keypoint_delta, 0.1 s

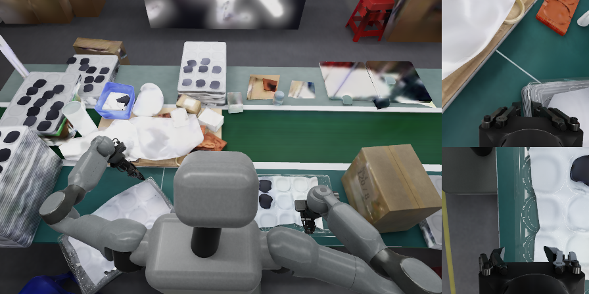R 375 1212 385, 7 100 0, 1 0 100, 70. L -406 1260 646, 45 89 -6, 50 -31 -81, 18. Camera 1340, 0 83 55, 100 0 0

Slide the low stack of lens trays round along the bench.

R500500500500500495500500504 L505468496505497494502501501
